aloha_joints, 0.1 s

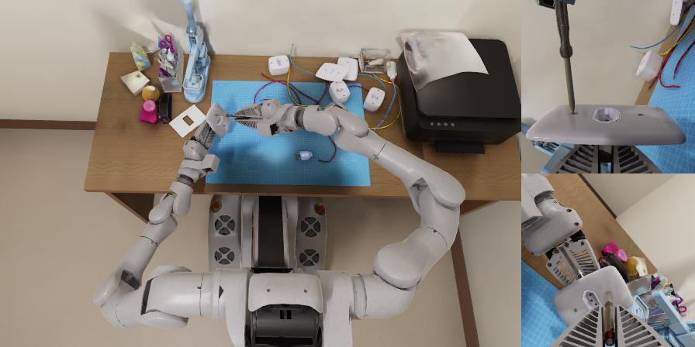R joints -25 -49 -71 -110 6 -7 36, 559 115 207, 31 78 -54, 65 24 72, 11. L joints 99 45 18 -99 25 -6 19, 603 212 102, 95 -31 -1, -16 -44 -88, 12. Camera -15 55 1252, 34 -1 -94, 1 -100 2
[1.735, 0.789, 0.323, -1.735, 0.435, -0.105, 0.329, 0.10, -0.435, -0.855, -1.234, -1.923, 0.103, -0.118, 0.628, 0.09]

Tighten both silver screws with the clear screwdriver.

[1.735, 0.789, 0.323, -1.737, 0.434, -0.109, 0.328, 0.00, -0.398, -0.867, -1.285, -1.922, -0.091, 0.019, 0.608, 0.00]
